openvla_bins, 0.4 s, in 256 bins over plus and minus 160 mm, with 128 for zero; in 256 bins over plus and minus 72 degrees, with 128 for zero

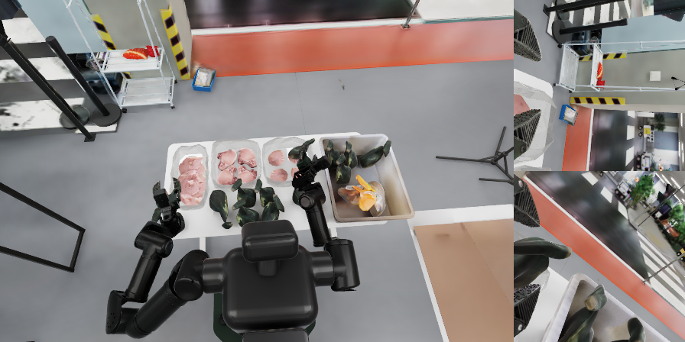R 273 -106 1379, 29 -59 75, 66 69 30, 65. L -411 42 1232, -30 -67 68, 95 -27 15, 57. Camera 1374, -1 -49 -87

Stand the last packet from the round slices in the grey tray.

118 124 138 128 124 130 177 128 128 128 128 128 128 157
